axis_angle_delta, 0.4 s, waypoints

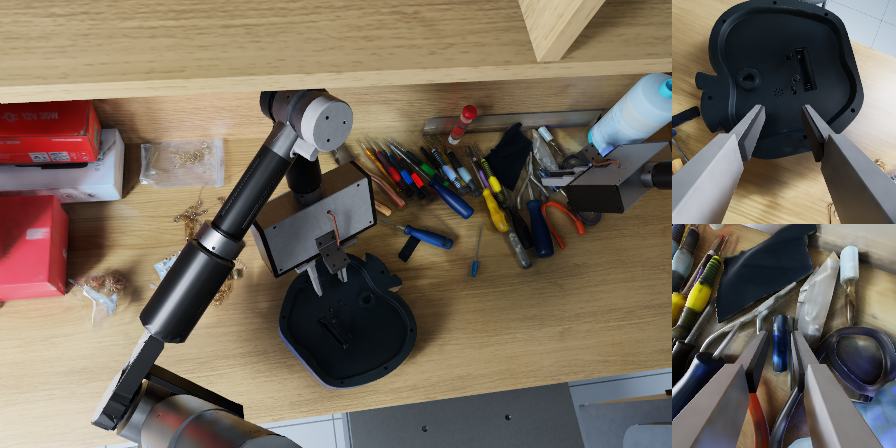R 447 -104 20, 41 36 -84, 50 -86 -13, 18. L 287 314 81, -44 -19 -87, -41 91 0, 32. Camera 103 406 804, 34 -14 -93, -12 -99 11

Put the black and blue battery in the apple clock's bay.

right position: 0.0 0.0 -0.4; rotation: -0.80 -0.30 0.52 0.4; gripper: 1.7
left position: 0.0 0.0 0.0; gripper: 3.1
